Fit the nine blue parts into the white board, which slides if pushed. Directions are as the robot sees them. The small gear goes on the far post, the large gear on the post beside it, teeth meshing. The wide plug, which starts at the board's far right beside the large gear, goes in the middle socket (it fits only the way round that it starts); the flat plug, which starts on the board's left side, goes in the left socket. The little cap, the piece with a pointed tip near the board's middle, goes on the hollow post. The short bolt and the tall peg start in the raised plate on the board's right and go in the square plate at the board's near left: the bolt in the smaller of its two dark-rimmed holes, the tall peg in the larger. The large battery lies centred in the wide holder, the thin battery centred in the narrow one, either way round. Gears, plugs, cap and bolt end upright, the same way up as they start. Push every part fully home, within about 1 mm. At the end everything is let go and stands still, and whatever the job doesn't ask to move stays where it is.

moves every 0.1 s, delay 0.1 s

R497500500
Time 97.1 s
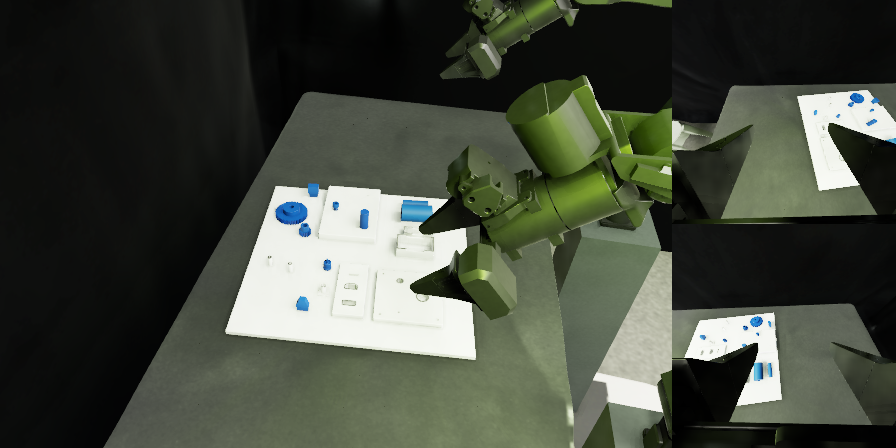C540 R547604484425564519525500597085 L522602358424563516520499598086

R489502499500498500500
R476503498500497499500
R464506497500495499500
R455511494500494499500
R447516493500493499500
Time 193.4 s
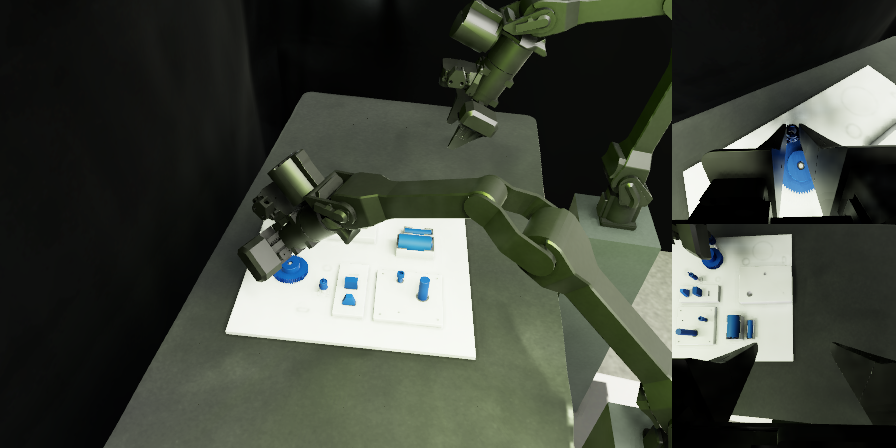C540 R552632472458591505512500599086 L470660425444571542560501580012

L500504500
L500503500
L500502500
L500504500
L500505500
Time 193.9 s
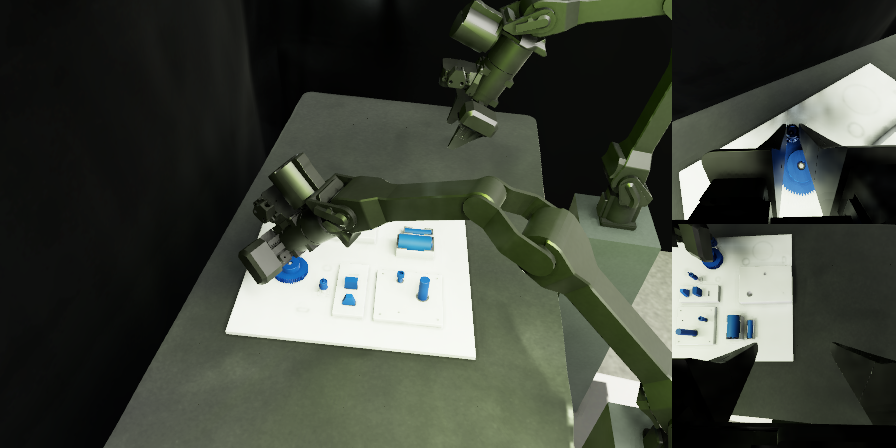C540 R552632472458591505512500599086 L471662425444571542560501580012

L500506500
L500505500
L501505501
L500505500
L500505500
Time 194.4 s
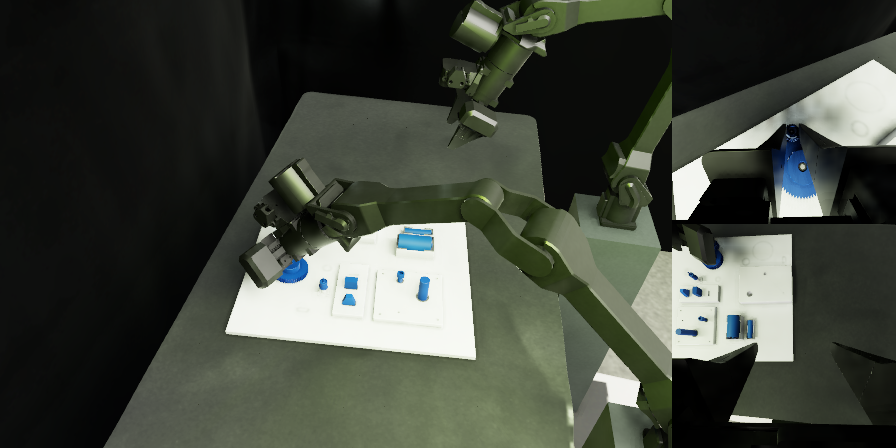C540 R552632472458591505512500599086 L471664425444571542560501580012

L500505500
L500505500
L500505500
L500506500
L501505500
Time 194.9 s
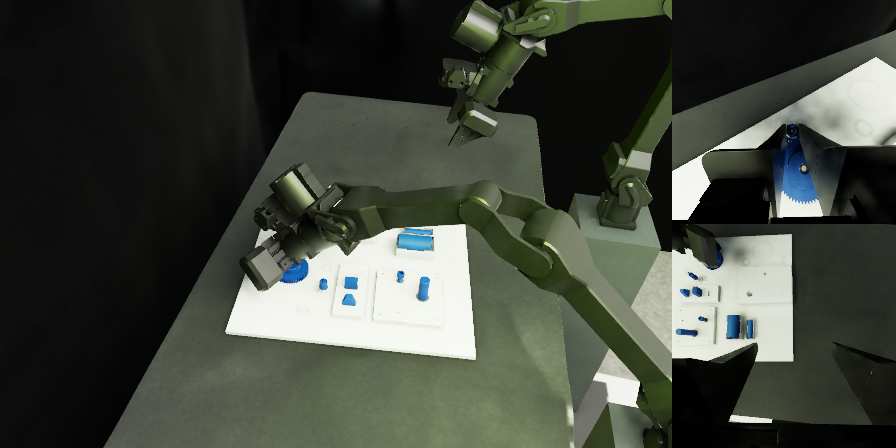C540 R552632472458591505512500599086 L470665425443571542560501580012

L501504500
L500500500
L500500500
hold
L500502500
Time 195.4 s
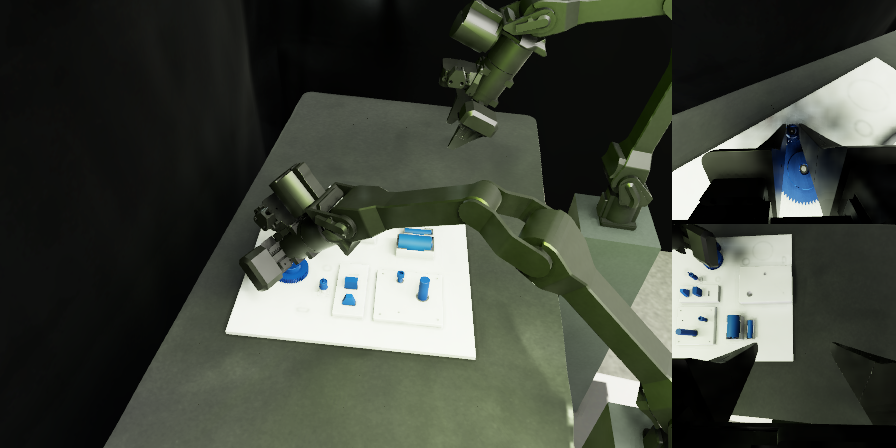C540 R552632472458591505512500599086 L470665426443571542560501580012

hold
L500500500
L500499500
L499498500501500501518
L500499500500500501518
L500501499500500500516
hold
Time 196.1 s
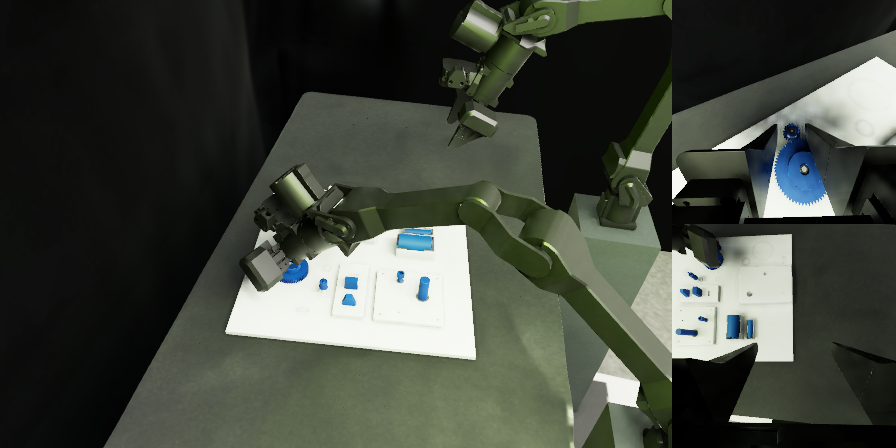C540 R552632472458591505512500599086 L470666425443571542560501580029

L499498500
hold
hold
L500495500
L500492499
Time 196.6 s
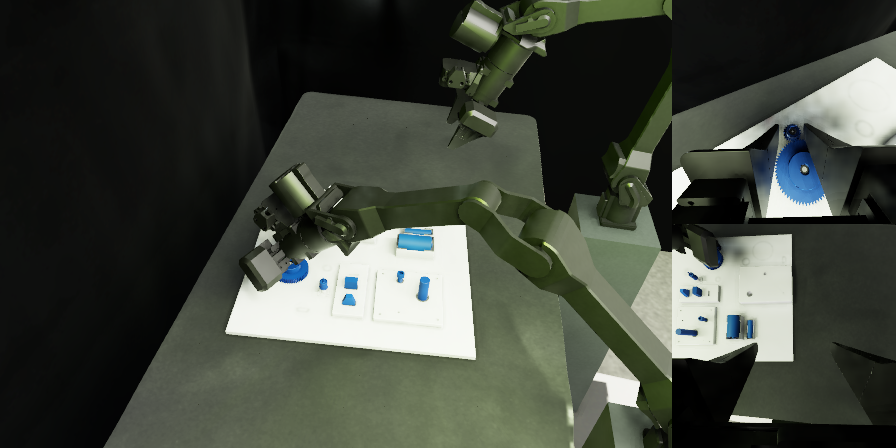C540 R552632472458591505512500599086 L470665425443571542560501580029

L503477499
L505464498
L513456491499500499521
L520456484498500497521
L529464477496500495530
